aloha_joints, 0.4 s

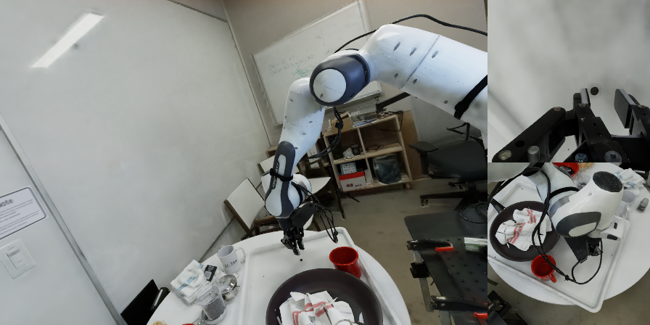R joints -14 44 -7 -109 10 152 -4, 564 -218 61, -3 1 -100, 38 92 0, 32. Camera 301 570 649, 40 -89 -21, -88 -32 -34
[-0.242, 0.777, -0.122, -1.898, 0.180, 2.645, -0.078, 0.36]

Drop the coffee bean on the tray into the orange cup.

[-0.253, 0.839, -0.109, -1.866, 0.190, 2.708, -0.092, 0.36]
